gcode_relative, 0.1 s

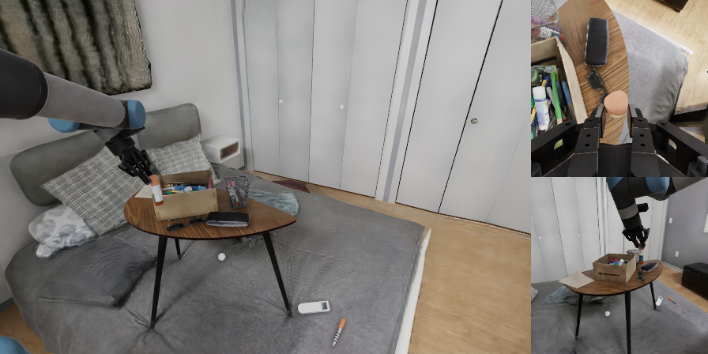R 612 109 210, 1 -52 -85, -100 -6 2, 24. Camera -145 -395 572, 90 14 -41, 14 -99 -2

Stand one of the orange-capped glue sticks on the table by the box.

G91 G1 X2.0 Y5.0 Z-3.0 A-0.1 B-0.1 C-0.7 S0.0
